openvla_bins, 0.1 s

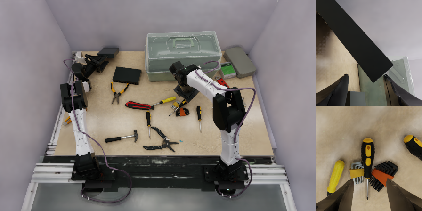R 142 -43 1037, 26 22 94, 69 64 -34, 49. L -319 -279 1179, 51 -77 38, 12 -37 -92, 55. Camera 975, 1 -48 -88

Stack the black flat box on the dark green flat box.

128 128 128 128 128 128 138 129 126 124 125 130 124 126
